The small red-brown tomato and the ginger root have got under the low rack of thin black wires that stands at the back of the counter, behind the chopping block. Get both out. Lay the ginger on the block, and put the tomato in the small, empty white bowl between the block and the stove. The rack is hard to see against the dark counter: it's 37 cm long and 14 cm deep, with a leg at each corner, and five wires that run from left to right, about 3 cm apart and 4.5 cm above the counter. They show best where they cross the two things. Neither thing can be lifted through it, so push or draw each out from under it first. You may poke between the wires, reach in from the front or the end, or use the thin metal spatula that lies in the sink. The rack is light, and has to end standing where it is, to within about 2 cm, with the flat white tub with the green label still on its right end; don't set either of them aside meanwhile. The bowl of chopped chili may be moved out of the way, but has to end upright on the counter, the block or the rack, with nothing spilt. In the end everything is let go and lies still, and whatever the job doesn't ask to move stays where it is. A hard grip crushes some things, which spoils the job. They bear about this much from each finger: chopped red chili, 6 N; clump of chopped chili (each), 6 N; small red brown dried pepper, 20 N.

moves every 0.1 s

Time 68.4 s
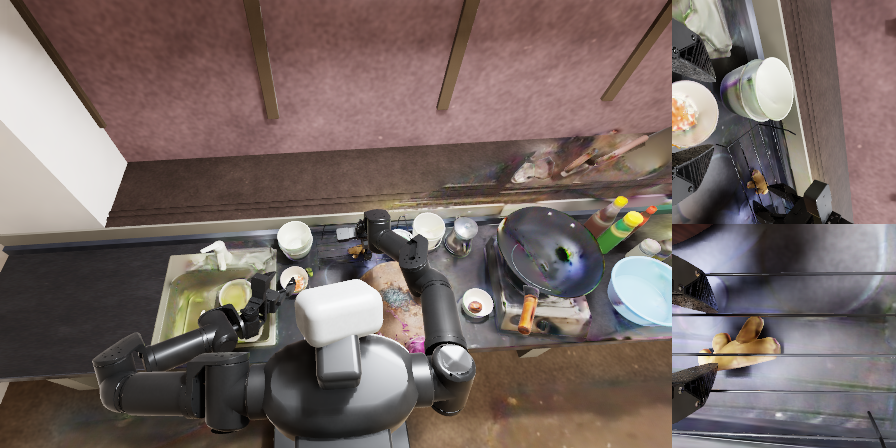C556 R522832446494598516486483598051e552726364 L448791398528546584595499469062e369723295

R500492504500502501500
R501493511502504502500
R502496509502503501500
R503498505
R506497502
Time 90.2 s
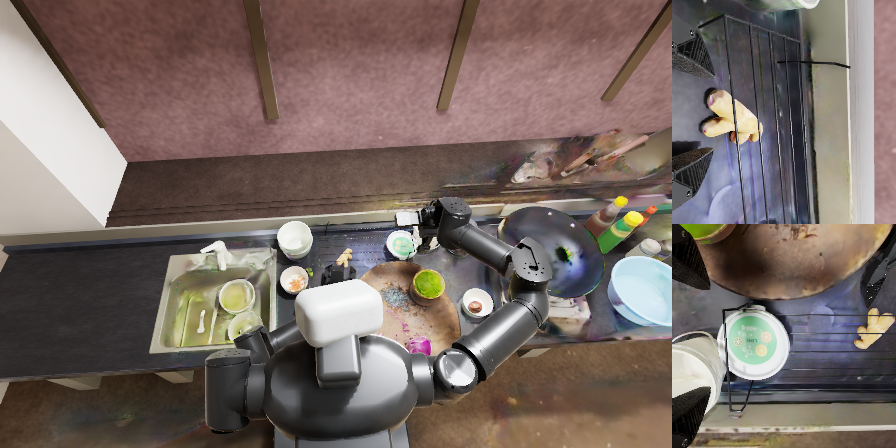C556 R567789436488596526494473596092e610702345 L499835431511543590599499489068e436766321

L501499505
L501501504
L502500504
L502500505
L501500505
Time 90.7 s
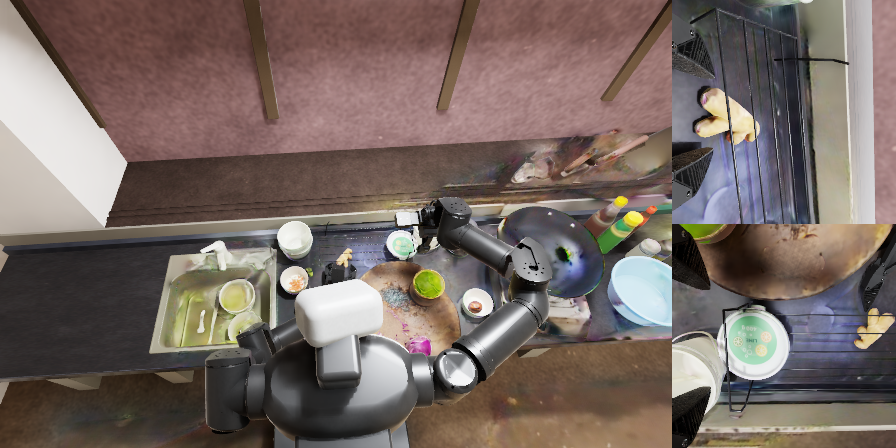C556 R567789436488596526494473596092e610702345 L499835433511542590599500488068e438765322

L501499505
L500499506
L500499506
L500499504
L501499502e500496506
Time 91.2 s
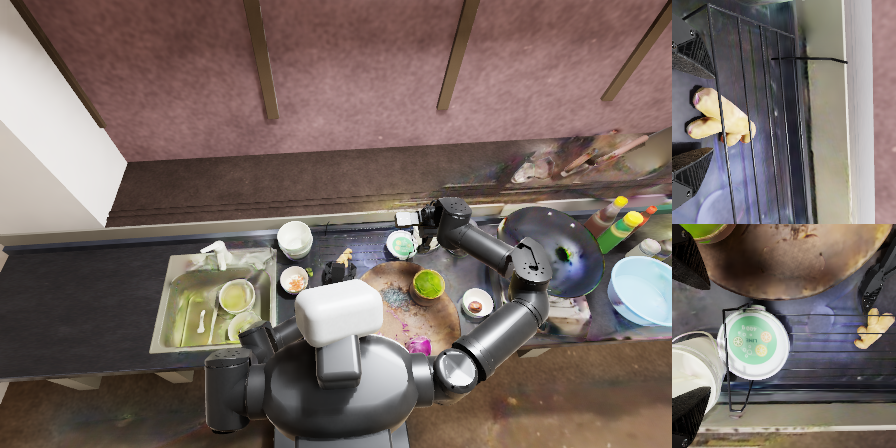C556 R567789436488596526494473596092e610702345 L499835435511543590599499489068e439765323

Le499497505
hold
hold
hold
hold
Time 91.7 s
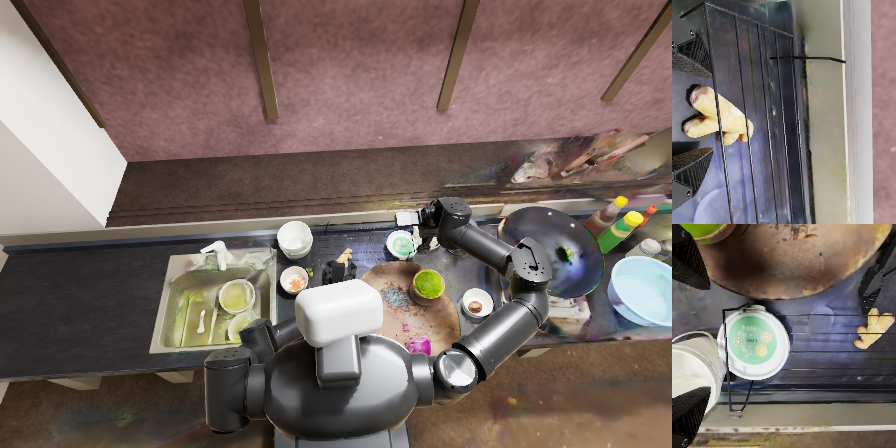C556 R567789436488596526494473596092e610702345 L499835435511542590599500488068e439764325

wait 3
L500500500500500500493
L500500500500500500493
L500500500500500500486
L500500500500500500486
L500500500500500500486
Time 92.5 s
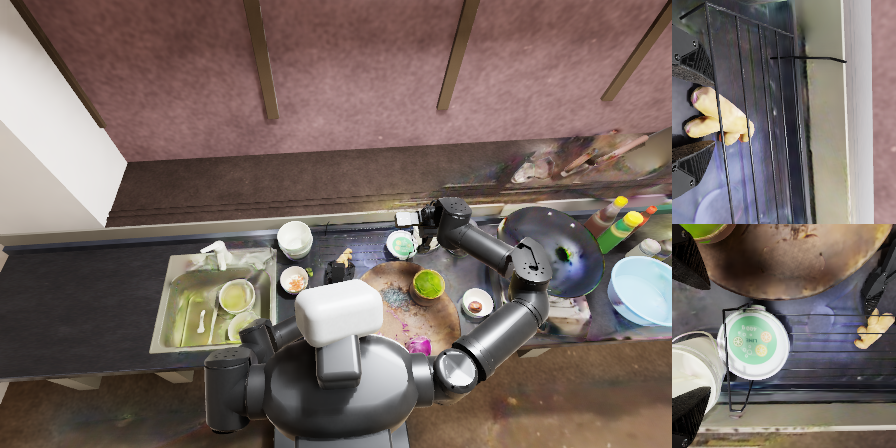C556 R567789436488596526494473596092e610702345 L499835435511542590599500488052e439764325

L500500500500500500486
L500500500500500500487
L500500500500500500487
L500500500500500500493
L500500500500500500493
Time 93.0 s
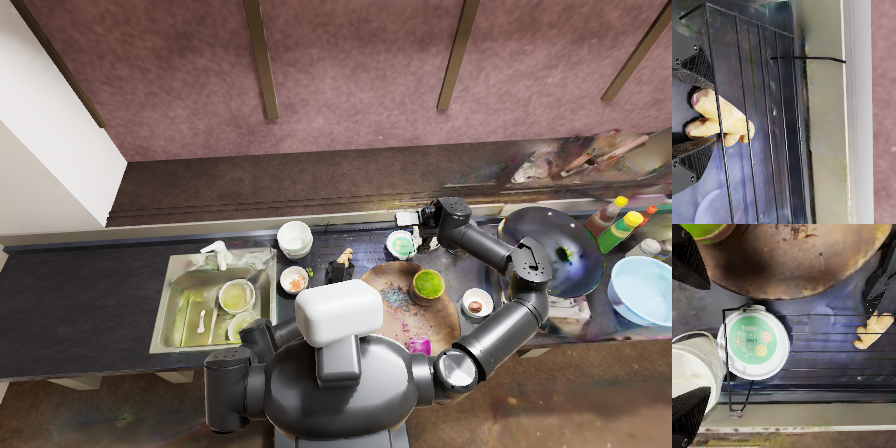C556 R567789436488596526494473596092e610702345 L499835435511542590599500488049e438764324

L498500494500500500493
L497500488
L497501484
L497501484
L498501490
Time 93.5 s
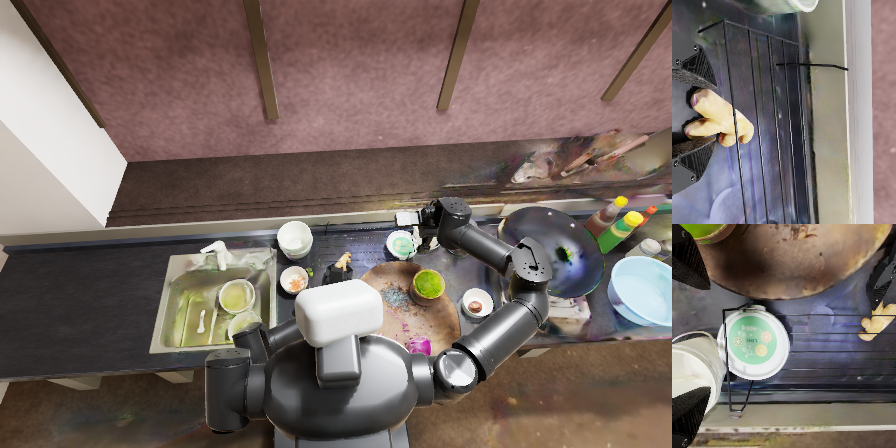C556 R567789436488596526494473596092e610702345 L497834430511542590599500488049e434765322

L499501490
L498500486
L497500484
L497500484
L499500490
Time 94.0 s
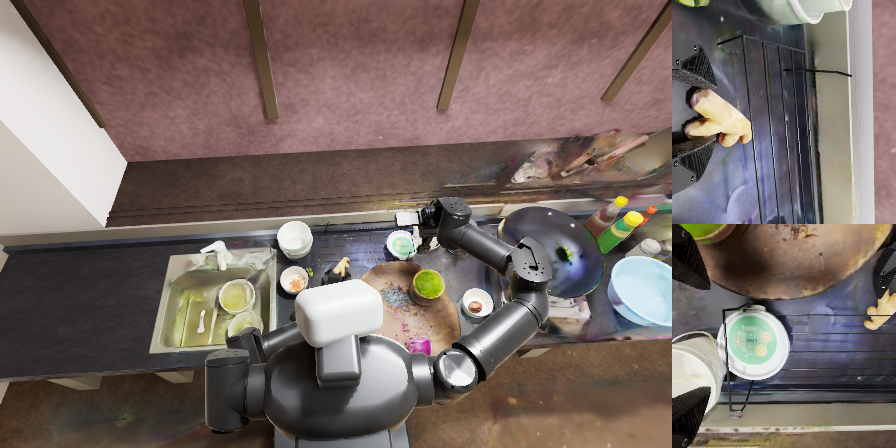C556 R567789436488596526494473596092e610702345 L496834424511542590599500488049e429766319

L499500490
L497500487
L497500485
L497500485e490499497
L499500490e493498500
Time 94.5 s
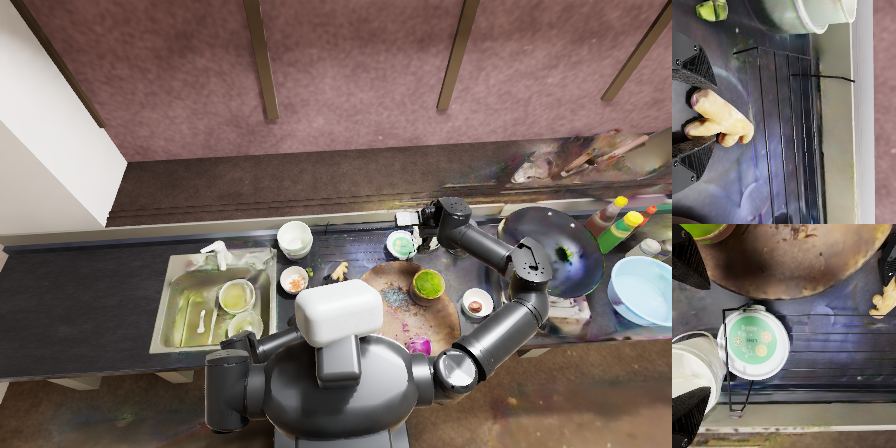C556 R567789436488596526494473596092e610702345 L494834418510542590599500489049e425767316

L499499490
L498499487
L497499485
L498498485
L499492490
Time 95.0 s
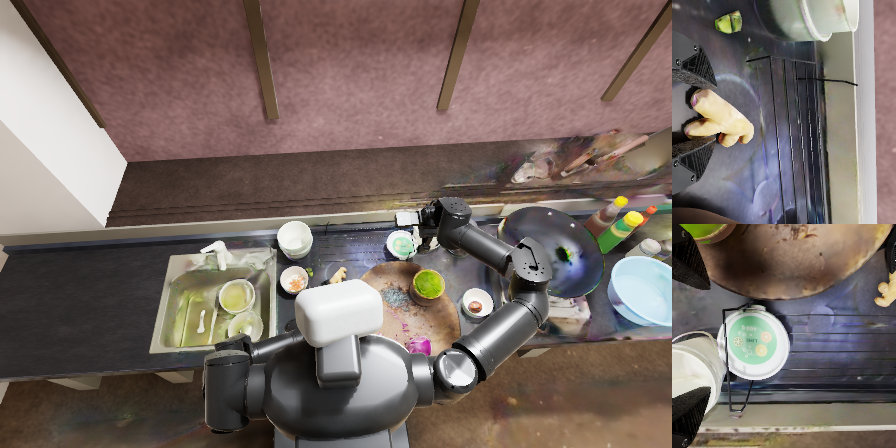C556 R567789436488596526494473596092e610702345 L492834413510543590599500488049e421767314

L500486495
L501483498
L500483499
L500483498
L500487499
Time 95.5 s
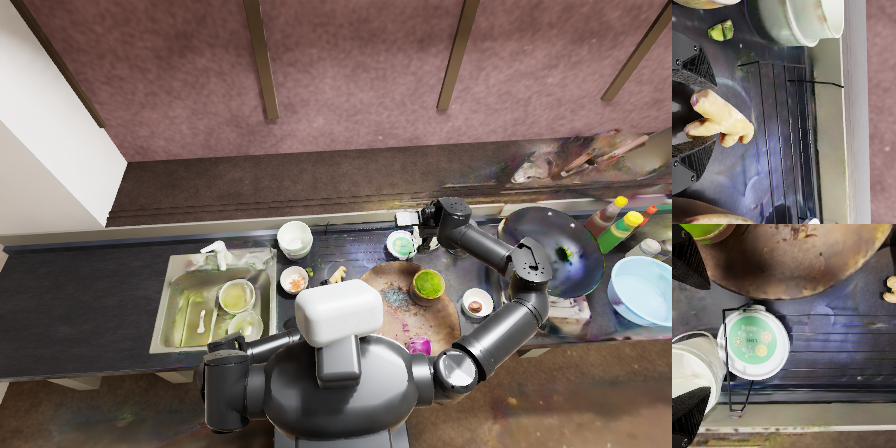C556 R567789436488596526494473596092e610702345 L492827410511543590599500488049e416765314

L501487500
L501485500
L501482501
L500482501
L500482501
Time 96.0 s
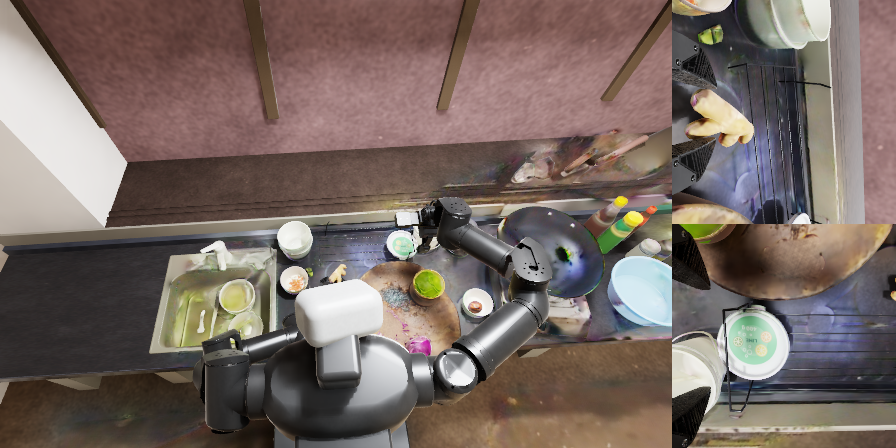C556 R567789436488596526494473596092e610702345 L492821410511543590599500488049e413763315

L500484500
L501484501
L500484501
L500482501
L500482500
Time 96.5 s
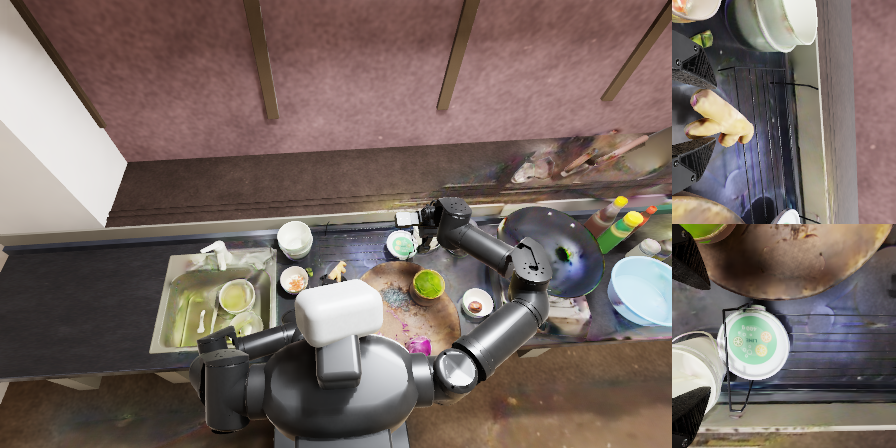C556 R567789436488596526494473596092e610702345 L492814409511543590599500488048e410762316

L501482500
L501484501
L500490502
L500495502
L500498501
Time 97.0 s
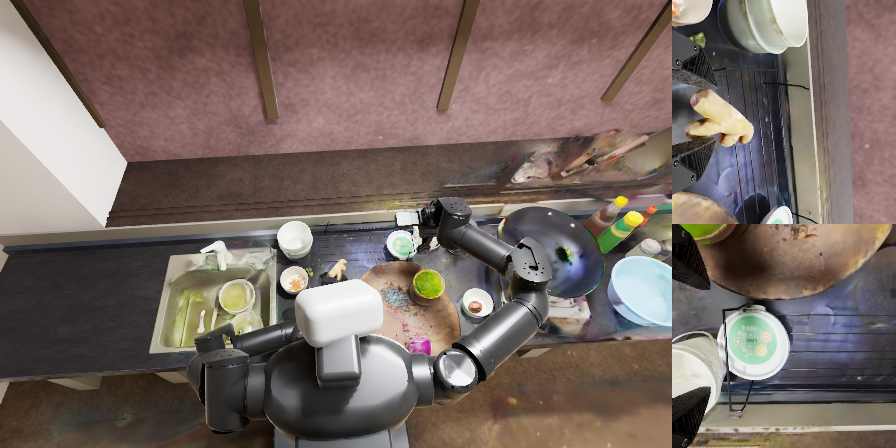C556 R567789436488596526494473596092e610702345 L492810409511543590599500488048e410761317

L500498501
L500498501
L500498501
L500498501
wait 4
L537499490500511499490e509502505
L603499466500531499490e526503517
L615500453500535500490e531502520
L560500471500518500490e518501511
L511502494500504501490
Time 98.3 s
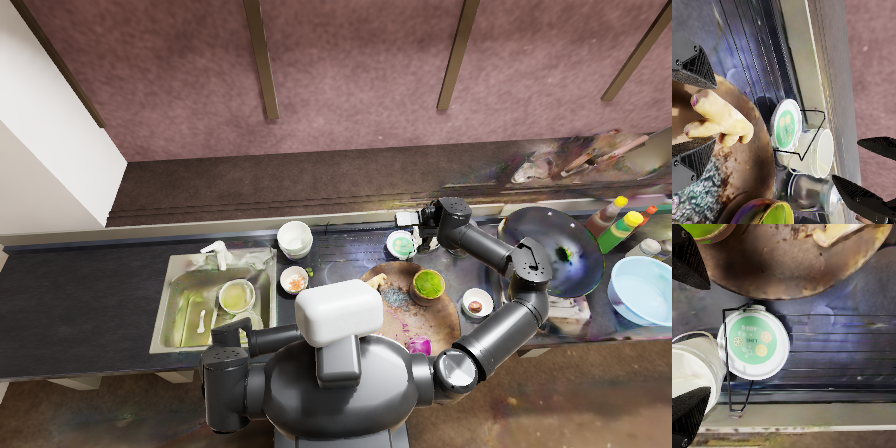C556 R567789436488596526494473596092e610702345 L526809396543542580589499454048e417761322

L499502501
hold
L500502499
L500502499
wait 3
L500505500
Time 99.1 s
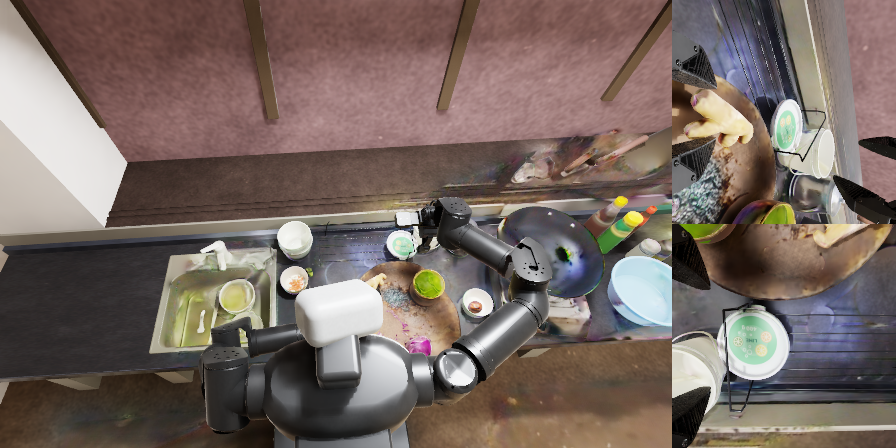C556 R567789436488596526494473596092e610702345 L526809397543542580588499453048e417761323

L500509500
L501510499
L502509499
L501509499
L501510499
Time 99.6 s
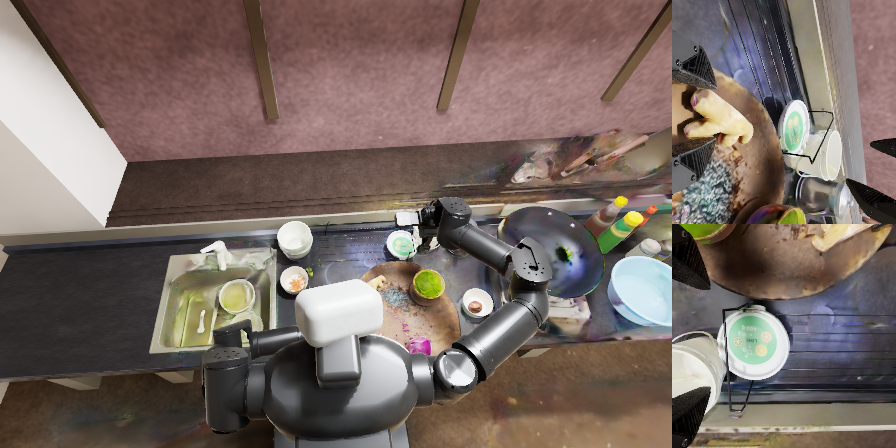C556 R567789436488596526494473596092e610702345 L525814397542542580588500453048e418762322

L501506499
L501502499
L501502499500500500521
L501502499500500500521
L501501498500500500517
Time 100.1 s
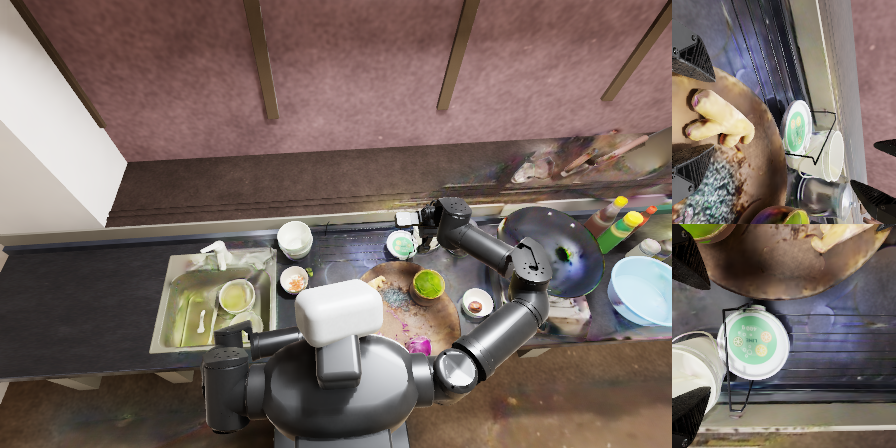C556 R567789436488596526494473596092e610702345 L525816397542542580588500453064e419763321

L501499499500500500507
hold
hold
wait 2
L499494498
L498489496
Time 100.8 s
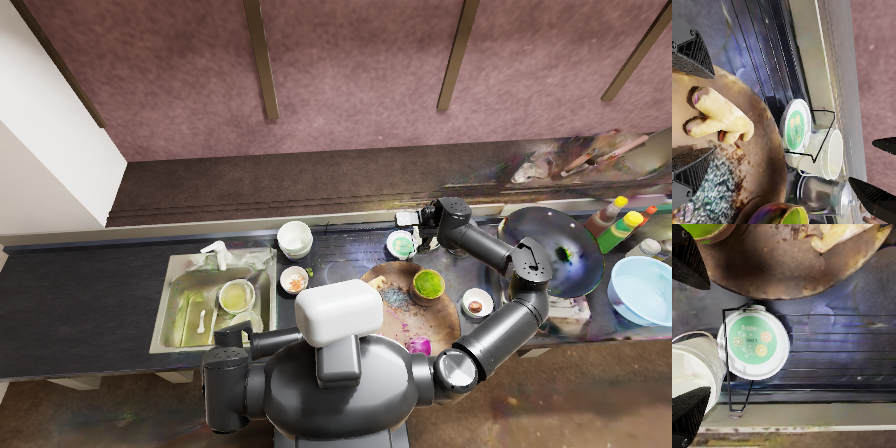C556 R567789436488596526494473596092e610702345 L526814396542542580588500453068e418762321

L497486496
L497487498
L497486498500500499506
L496486497500500500506
L496486496
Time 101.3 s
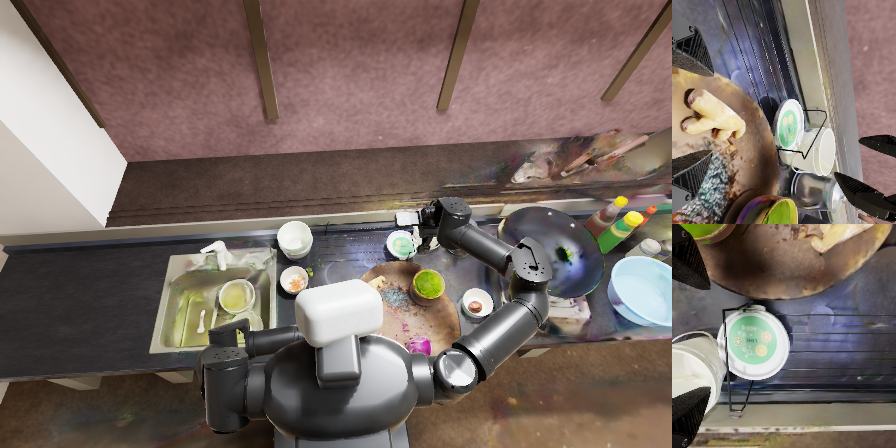C556 R567789436488596526494473596092e610702345 L525807393543543580588500453073e415761322

L497485497
L497488498
L496488497501500499517
L496488496500500500516
L496487495500500500513
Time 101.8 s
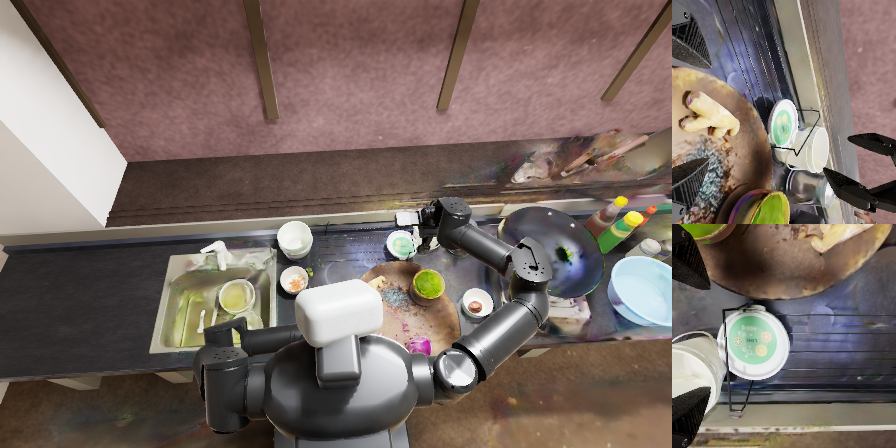C556 R567789436488596526494473596092e610702345 L523801391543542580588499453088e412760322

L496485496501500500505
L495487495
L496486495
L497490497
L498495500
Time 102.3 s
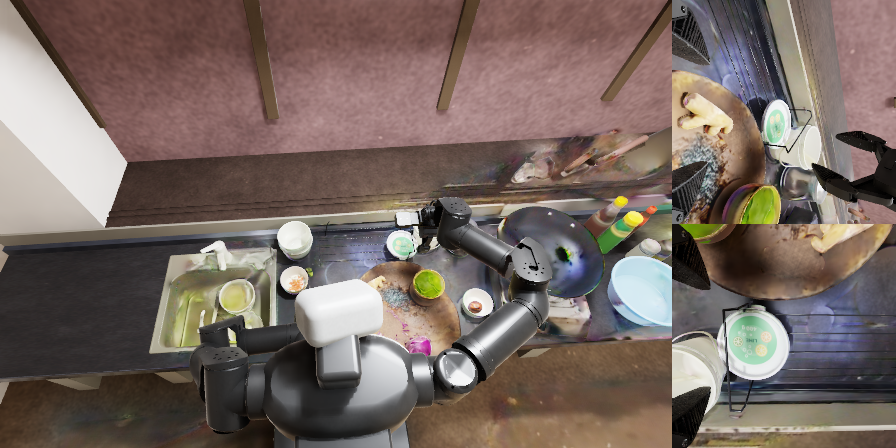C556 R567789436488596526494473596092e610702345 L522795388543542580588500453091e410758322

L498499501
L499500502
hold
hold
hold
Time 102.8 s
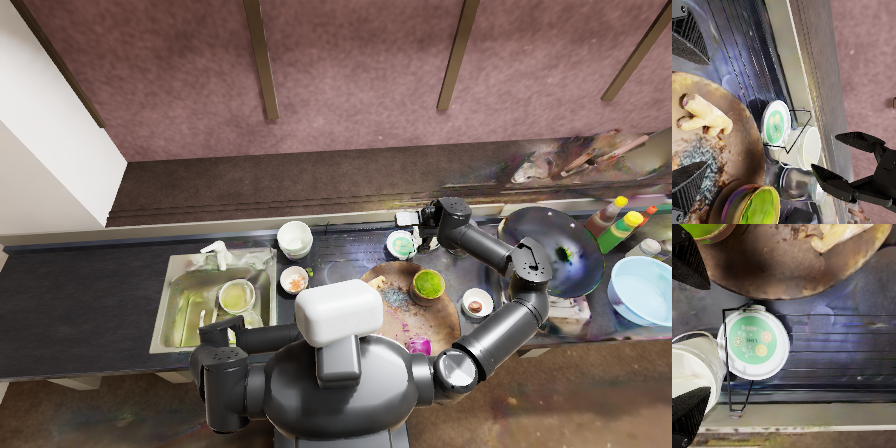C556 R567789436488596526494473596092e610702345 L522795388543542580588500453091e410758322

hold
hold
hold
hold
hold
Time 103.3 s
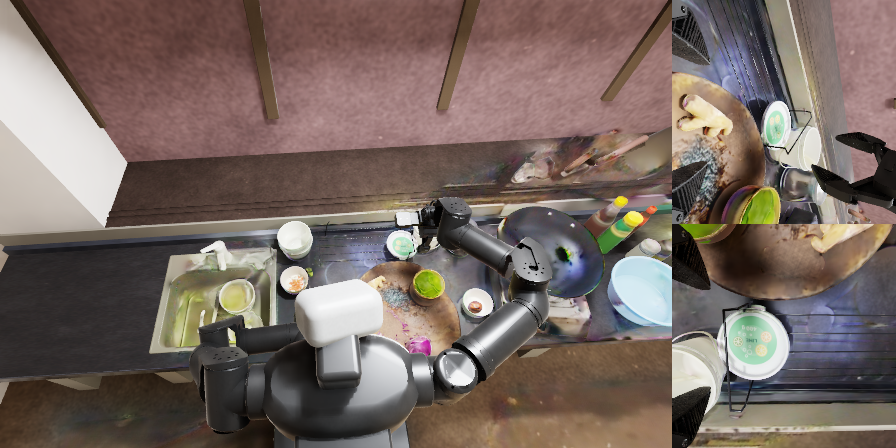C556 R567789436488596526494473596092e610702345 L522795389543542580588500453091e410758322

hold
hold
hold
hold
hold
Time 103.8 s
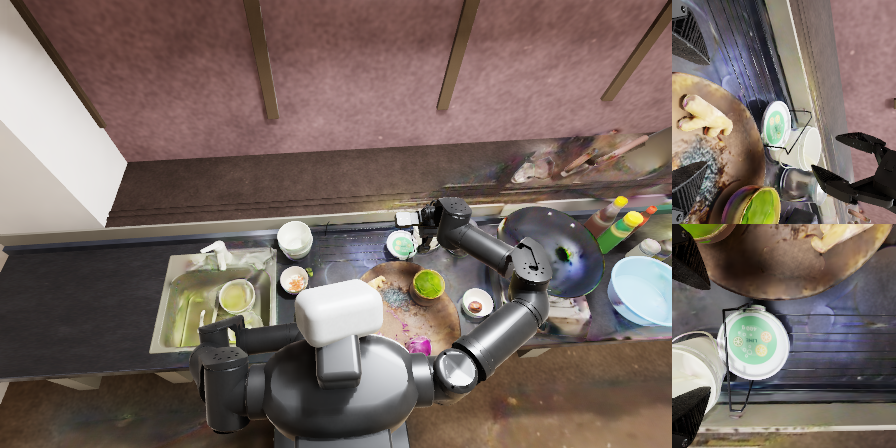C556 R567789436488596526494473596092e610702345 L522795389543542580588500453091e410758322

done
